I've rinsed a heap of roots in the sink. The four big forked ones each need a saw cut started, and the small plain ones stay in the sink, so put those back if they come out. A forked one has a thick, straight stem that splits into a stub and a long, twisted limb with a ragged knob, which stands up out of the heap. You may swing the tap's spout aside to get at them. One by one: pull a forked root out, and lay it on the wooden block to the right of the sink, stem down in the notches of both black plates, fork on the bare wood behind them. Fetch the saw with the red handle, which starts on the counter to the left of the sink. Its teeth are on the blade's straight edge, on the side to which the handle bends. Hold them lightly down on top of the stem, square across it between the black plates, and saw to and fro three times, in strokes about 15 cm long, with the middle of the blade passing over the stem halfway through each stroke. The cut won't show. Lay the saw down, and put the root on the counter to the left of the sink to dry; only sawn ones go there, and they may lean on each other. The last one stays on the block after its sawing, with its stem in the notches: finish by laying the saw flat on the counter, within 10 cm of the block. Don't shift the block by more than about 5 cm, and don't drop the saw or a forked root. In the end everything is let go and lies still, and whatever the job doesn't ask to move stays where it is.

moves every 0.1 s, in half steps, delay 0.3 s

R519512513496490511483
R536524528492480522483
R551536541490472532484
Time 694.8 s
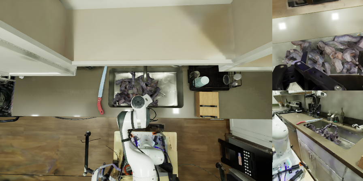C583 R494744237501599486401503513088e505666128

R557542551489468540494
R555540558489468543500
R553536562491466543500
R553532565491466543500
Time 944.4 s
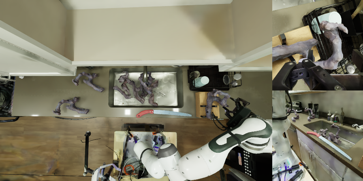C583 R642713250488583555533452581071e541674165

R515496519
R511498520
R509502521
R508504519
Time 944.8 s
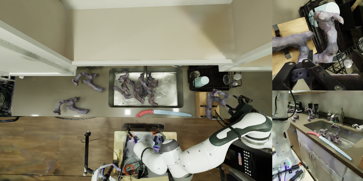C583 R646713253492584553532452582071e544677170

R506504513
R506502508
hold
hold
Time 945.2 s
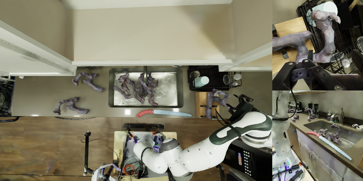C583 R647713255492584554532451581071e545678171

R500496497
hold
hold
hold
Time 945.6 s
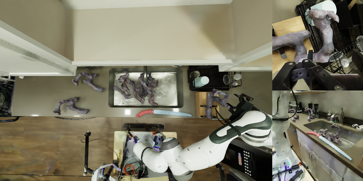C583 R648713256493584554533451581071e545679171

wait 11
R494526515
R493550532
R492564540
R490576547
R491582549
R494572543
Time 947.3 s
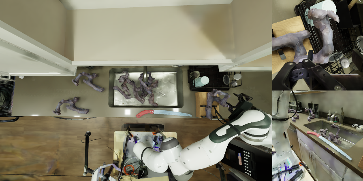C583 R648716257493584554533451581071e545679172

R495562535
R498540523
R499524511
R501512504502496496460
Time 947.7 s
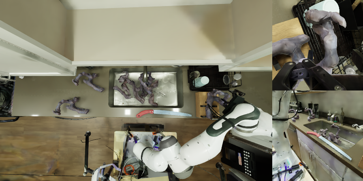C583 R646726264492584554534452581071e544680174

R501508504502496496460
R500508503502496496460
R500508503502494496460
R498508501500496497460
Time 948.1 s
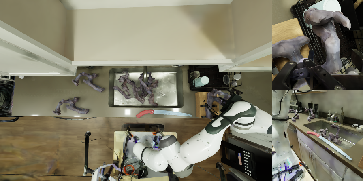C583 R646729266492584554535452580064e544680175

R498506501500496497461
R498502501499498498471
R497502500500500500473
R497502500500500500473
